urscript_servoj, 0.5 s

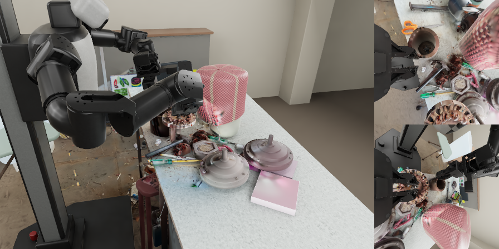R joints -53 -71 51 -118 -46 30 58, 400 -129 224, 1 76 -65, 100 -1 -1, 12. L joints -75 43 -83 -125 155 22 90, 335 60 145, 17 -4 -98, -24 -97 0, 21. Camera 197 -1088 720, 21 85 -49, 97 -23 2
servoj([-0.9221, -1.2372, 0.8943, -2.0668, -0.8027, 0.5195, 1.0051]) # right
rq_move(221) # right
servoj([-1.3042, 0.7506, -1.4420, -2.1826, 2.7075, 0.3778, 1.5665]) # left
rq_move(198) # left

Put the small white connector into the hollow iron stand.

rq_move(255) # right
servoj([-1.2563, 0.6473, -1.6578, -2.1596, 2.4321, 0.2811, 1.4140]) # left
rq_move(135) # left
